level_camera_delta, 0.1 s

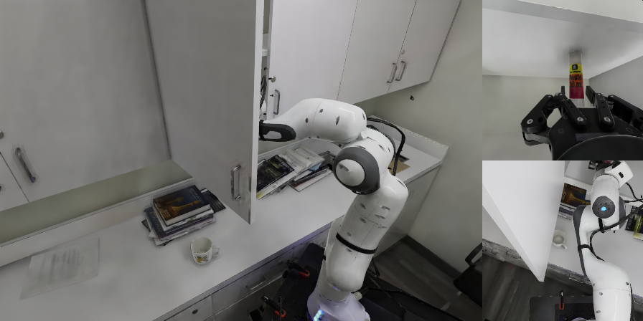R -173 427 1037, -55 51 66, -77 0 -64, 51. Camera 1056, 0 56 83, 100 0 0

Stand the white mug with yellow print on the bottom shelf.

R502494498501500501500
